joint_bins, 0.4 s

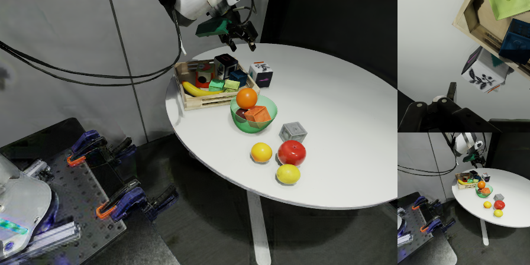R joints 9 45 -2 -89 -48 151 44, 791 59 171, 45 -32 -83, 3 94 -35, 88. Camera 155 -377 509, 47 51 -72, 74 -68 1

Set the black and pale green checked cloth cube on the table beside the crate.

133 146 117 144 136 141 177 254
